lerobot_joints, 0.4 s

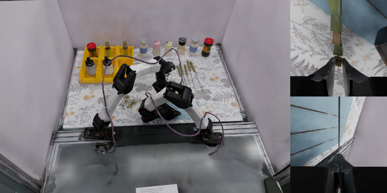R joints 76 125 71 -88 44 60, 137 -152 47, 54 -72 -43, 28 -33 90, 1. L joints -50 130 114 -74 15 90, 279 -35 60, -19 -16 -97, -65 76 0, 13. Camera -593 17 1155, 61 3 -79, 4 -100 0
{"right_j1.pos": 76.0, "right_j2.pos": 124.8, "right_j3.pos": 71.1, "right_j4.pos": -88.5, "right_j5.pos": 43.7, "right_j6.pos": 60.4, "right_grip.pos": 1, "left_j1.pos": -49.8, "left_j2.pos": 129.6, "left_j3.pos": 113.7, "left_j4.pos": -74.4, "left_j5.pos": 14.9, "left_j6.pos": 90.3, "left_grip.pos": 14}

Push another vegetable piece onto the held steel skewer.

{"right_j1.pos": 76.0, "right_j2.pos": 124.8, "right_j3.pos": 71.1, "right_j4.pos": -88.5, "right_j5.pos": 43.7, "right_j6.pos": 60.4, "right_grip.pos": 0, "left_j1.pos": -50.2, "left_j2.pos": 129.6, "left_j3.pos": 113.7, "left_j4.pos": -74.4, "left_j5.pos": 14.9, "left_j6.pos": 90.3, "left_grip.pos": 13}
